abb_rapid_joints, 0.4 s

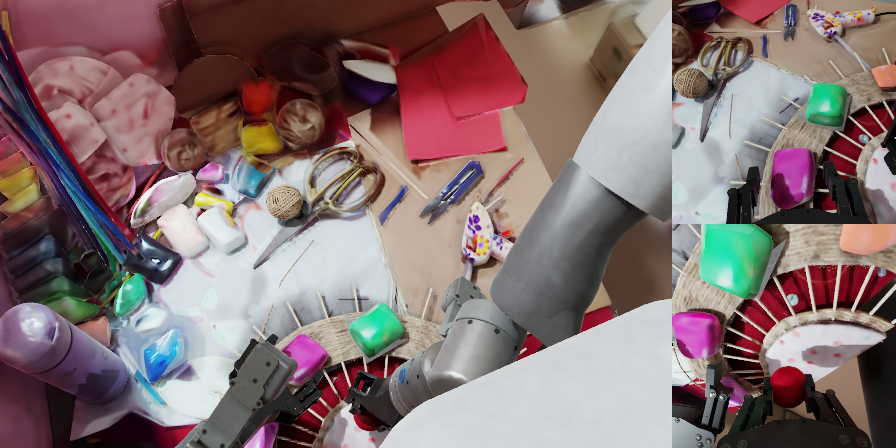R joints 104 13 -131 -131 -120 -38 2, 183 17 69, 4 29 -95, -78 -59 -22, 27. L joints 34 48 13 -131 -14 23 -21, 271 80 65, 47 -67 -57, -84 -53 -6, 61. Camera 116 85 832, 36 -14 -92, -36 -93 0
T_ROB_R: MoveAbsJ [103.9,12.6,-131.2,-130.8,-119.8,-37.8,1.7], vmax, fine, tool0;
T_ROB_R: g_MoveTo 26.9;
T_ROB_L: MoveAbsJ [33.9,48.4,13.3,-131.4,-13.8,23.3,-21.2], vmax, fine, tool0;
T_ROB_L: g_MoveTo 61.3;

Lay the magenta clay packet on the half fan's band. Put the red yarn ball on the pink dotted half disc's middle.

T_ROB_R: MoveAbsJ [100.1,11.8,-132.0,-129.7,-124.3,-38.4,0.5], vmax, fine, tool0;
T_ROB_R: g_MoveTo 7.1;
T_ROB_L: g_MoveTo 62.2;
